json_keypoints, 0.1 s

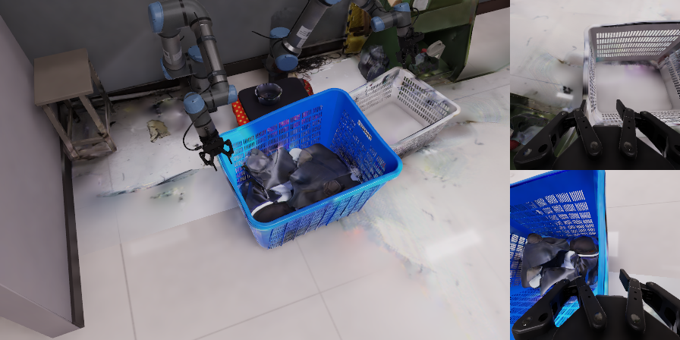R 709 -329 376, 44 18 -88, 5 -98 -18, 64. L 384 838 307, 52 13 -84, 19 -98 -3, 63. Camera 1612 -508 1650, -54 19 -82, 35 94 -1
{"right": {"points": [656.3, -350.4, 481.1, 707.2, -287.4, 383.0, 711.3, -370.1, 368.2]}, "left": {"points": [321.8, 822.0, 407.9, 392.4, 797.1, 305.3, 376.2, 878.6, 308.1]}}

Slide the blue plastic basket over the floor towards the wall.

{"right": {"points": [665.0, -346.7, 465.8, 715.9, -283.8, 367.8, 720.0, -366.0, 352.9]}, "left": {"points": [321.8, 821.9, 407.9, 392.4, 796.8, 305.2, 376.1, 878.8, 308.1]}}
